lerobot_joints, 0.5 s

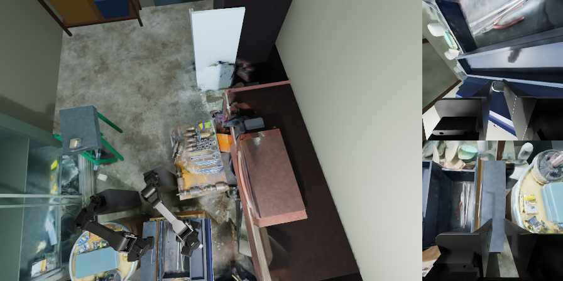R joints -139 118 112 -72 21 57, 373 39 287, 38 -16 -91, -33 -94 2, 20. L joints -162 115 89 -32 12 141, 490 323 226, 55 -4 -83, -66 58 -47, 15. Camera 292 529 1458, -28 12 -95, 41 91 0
{"right_j1.pos": -139.4, "right_j2.pos": 117.9, "right_j3.pos": 112.0, "right_j4.pos": -72.4, "right_j5.pos": 21.4, "right_j6.pos": 57.4, "right_grip.pos": 24, "left_j1.pos": -161.8, "left_j2.pos": 115.4, "left_j3.pos": 88.6, "left_j4.pos": -31.8, "left_j5.pos": 12.1, "left_j6.pos": 141.2, "left_grip.pos": 17}

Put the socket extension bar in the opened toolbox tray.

{"right_j1.pos": -139.4, "right_j2.pos": 117.9, "right_j3.pos": 112.0, "right_j4.pos": -72.4, "right_j5.pos": 21.4, "right_j6.pos": 57.4, "right_grip.pos": 23, "left_j1.pos": -168.0, "left_j2.pos": 134.8, "left_j3.pos": 111.4, "left_j4.pos": -35.3, "left_j5.pos": 11.9, "left_j6.pos": 144.7, "left_grip.pos": 0}
